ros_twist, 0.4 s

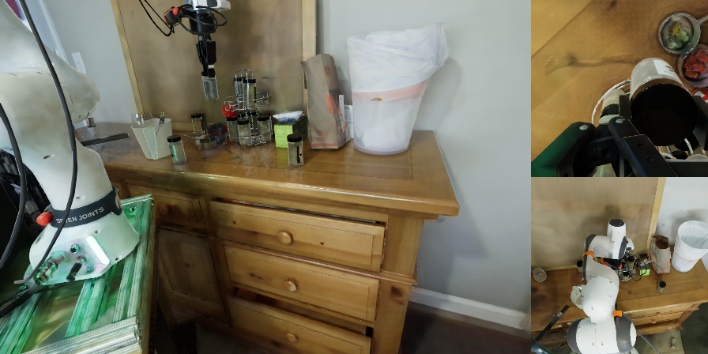R 347 343 263, -4 0 -100, -13 99 1, 45. Camera 228 -595 325, 25 86 -44, 94 -32 -10

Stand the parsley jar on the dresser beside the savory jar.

twist: {linear: {x: -0.124, y: -0.115, z: -0.125}, angular: {x: 0.00, y: 0.01, z: 0.77}}
gripper: {position: 0.030}
